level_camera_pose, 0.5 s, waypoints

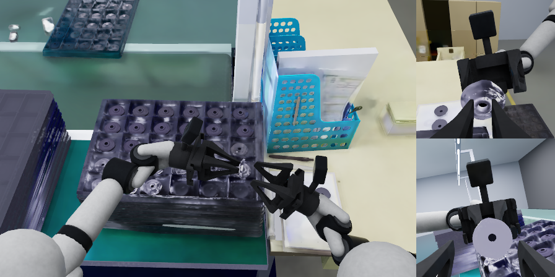R 99 689 468, -87 -40 30, 22 23 95, 54. L 49 685 487, 97 2 -23, -23 -3 -97, 15. Camera 949, -1 77 64, 100 1 0
R525672367413460530522523595054 L512671372597502477477497403015

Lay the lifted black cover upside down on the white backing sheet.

R525672368414460531523523595055 L512671372597500477477497403009
